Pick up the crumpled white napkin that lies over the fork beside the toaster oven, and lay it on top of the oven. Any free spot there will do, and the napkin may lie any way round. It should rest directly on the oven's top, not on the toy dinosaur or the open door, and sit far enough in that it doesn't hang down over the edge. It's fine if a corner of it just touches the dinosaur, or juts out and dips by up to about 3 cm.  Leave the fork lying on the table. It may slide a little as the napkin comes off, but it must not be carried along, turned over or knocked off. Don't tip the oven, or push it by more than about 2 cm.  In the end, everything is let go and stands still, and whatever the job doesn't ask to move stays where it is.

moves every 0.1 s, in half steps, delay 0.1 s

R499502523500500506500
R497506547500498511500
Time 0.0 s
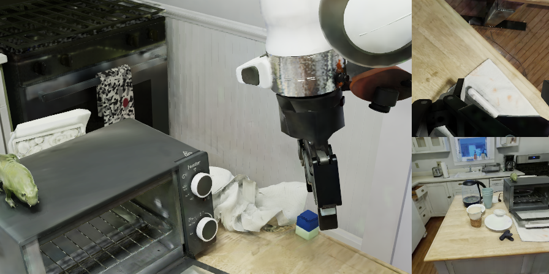C527 R540603400516598493501493400088e637505364

R497508575500498517500
R499512598501496521500
R502512606499496523500
R502514606499496523500
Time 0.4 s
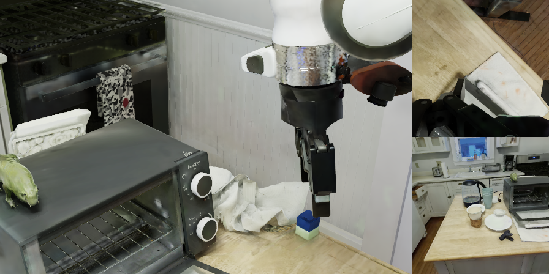C527 R539604408508599492501492400088e638505365

R499514606502494523500
R497514607502494523500
R500512578504494516500
R499512581502494514500
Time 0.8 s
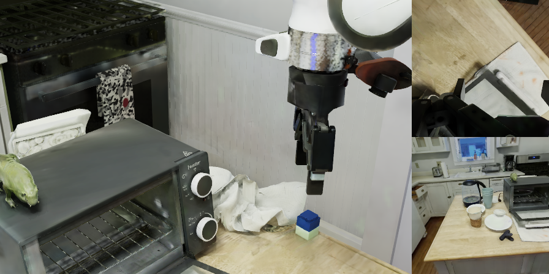C527 R538605423496600491503491400088e638505367

R496510586504494516500
R495510602502494520500
R497506583502496514500
R495504585501496516500
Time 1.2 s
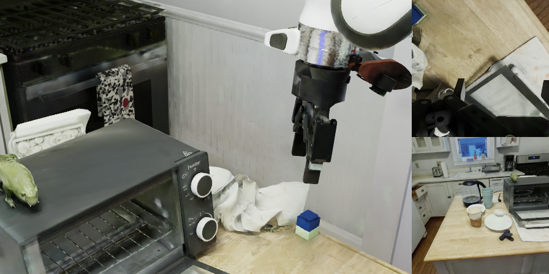C527 R539607433488599492505493400088e637504369

R489504587500496517500
R486504599499496523500
R487504579500496517500
R487506582501496518500
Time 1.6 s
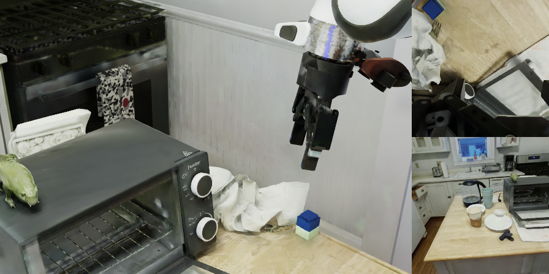C527 R539609447478597492506493400088e634504373

R482508586499494523500
R481510593499494525500
R482516603499496525500
R479522608502496523500
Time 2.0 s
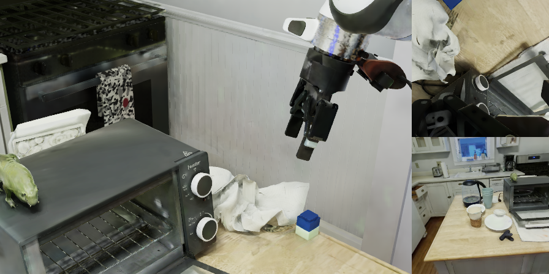C527 R538610457466594490508492401088e629503378

R479520594502496517500
R477528591505496511500
R475530584507496507500
R475530579507496504500
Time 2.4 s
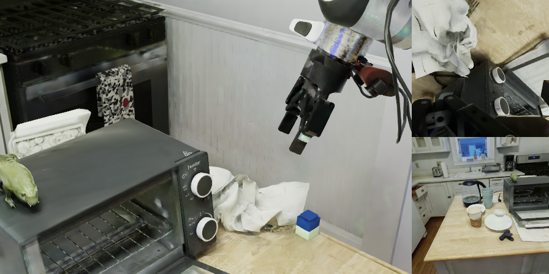C527 R535614468456589488510491401088e618503384

R481528573508496500500
R487522562507496496500
R489518552507496496500
R489516544506496494500
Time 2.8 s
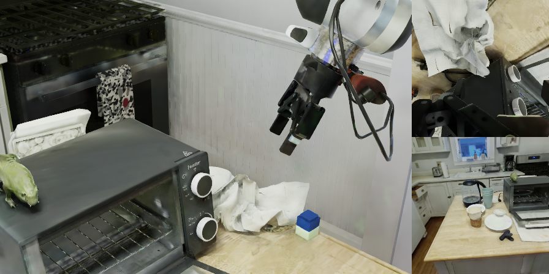C527 R532618475454588489510493401088e600503385

R493514537503496497500
R495512532
R495510530501496501500
R495508527
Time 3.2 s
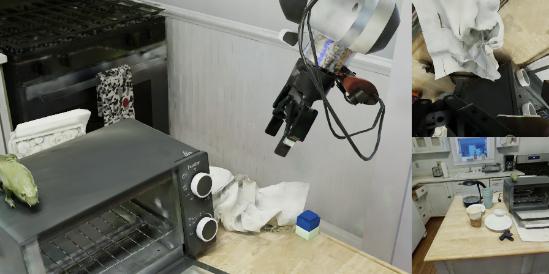C527 R531621478455589490510494401088e588505384

R494506525
R494502520
R494498517
R494494514
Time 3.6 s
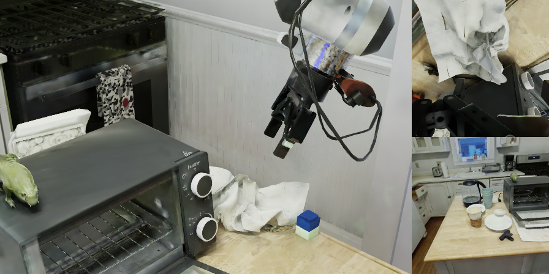C527 R531623480456589490510494401088e584506384

R494492511
R496492510500496506500
R496492510500498506500
R497494508
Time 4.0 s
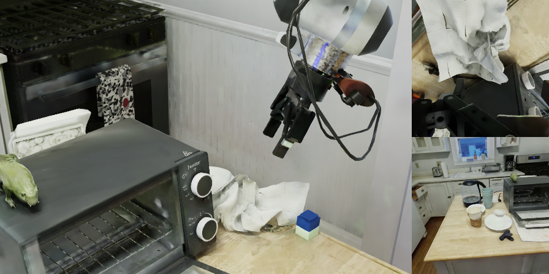C527 R531623481455588490511494401088e583507385

R497496506
hold
hold
hold
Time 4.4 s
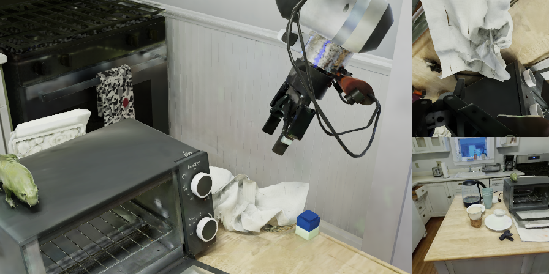C527 R530622481454588490512494401088e583507385

hold
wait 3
R493516498500498500500
R485532495
R472556494501494499500
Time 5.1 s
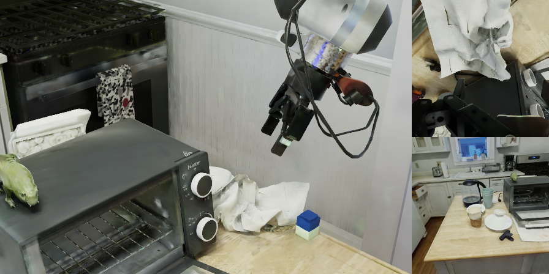C527 R529623481453588489512494401088e581508386

R463576491500492497500
R470566495502494496500
R472570499502494496500
R473564504502496496500
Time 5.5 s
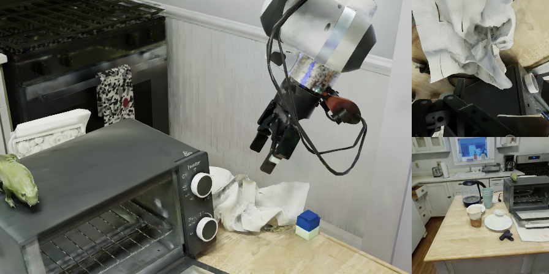C527 R524633478453587487515494401088e574512387

R480548505
R483542505
R483536505
R483532505
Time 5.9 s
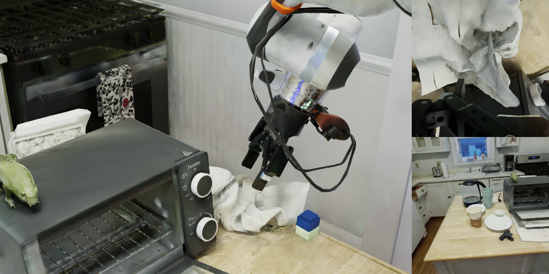C527 R521640478454588486516493402088e568515389

R486528505
R488524508
R491520508
R491518508
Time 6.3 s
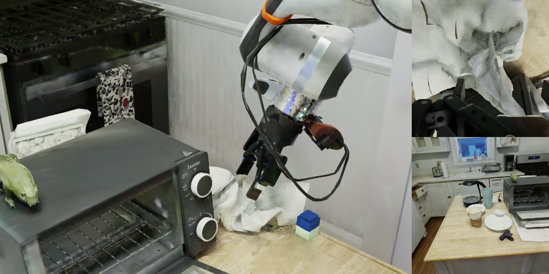C527 R518644477454588485517492402088e565518390

R491518508
R491518508
R493516510
R497510511506500497460
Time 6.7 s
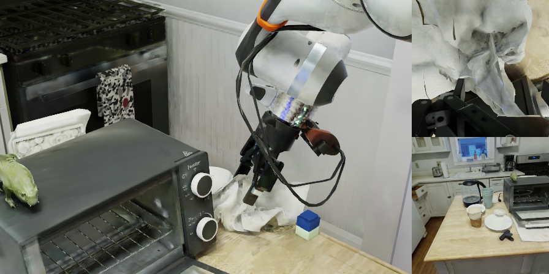C527 R517647476454587485517492402088e563519391

R500506511506500497460
R500502511507500499460
R500500511507502499460
R500500511504502499460
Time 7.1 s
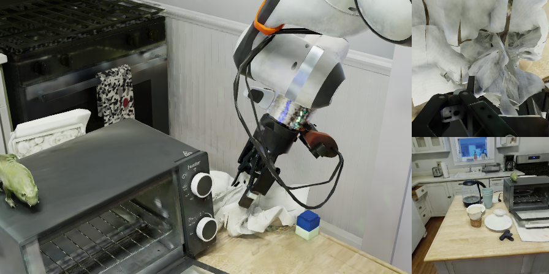C527 R517648477454588486517493402057e562520391

R501500507504502499460
R501498504503502500460
R501498501501500499460
R500498500500500500460
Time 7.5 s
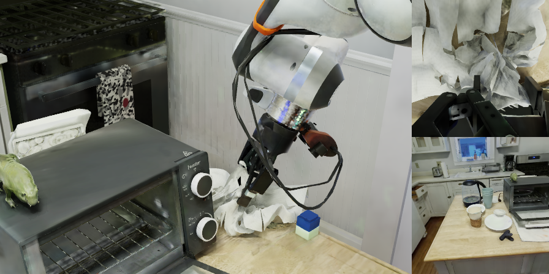C527 R517648478455588487517495402055e562520391

hold
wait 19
R503486497
R501470499
R501450499
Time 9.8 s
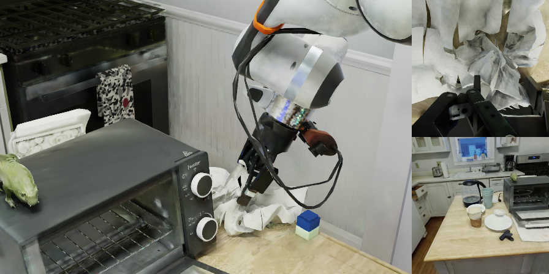C527 R517647478455588487518495402054e563520391

R501436499
R500432497499504501460
R499436493499504501460
R500458489497504500460
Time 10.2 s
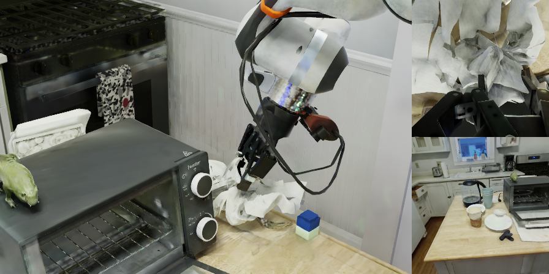C527 R517639480454588488518496402045e568516390

R500480486497504500460
R503496486
R505504485
R505506487
